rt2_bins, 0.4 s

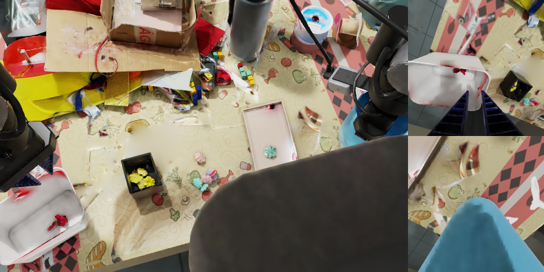R 310 -342 64, 0 1 -100, 61 -79 0, 17. L 356 253 156, 0 0 -100, 50 -86 0, 23. Camera 101 46 836, 34 -10 -93, -27 -96 0

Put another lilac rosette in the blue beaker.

0 129 127 129 128 128 128 180 128 128 128 128 128 128 200
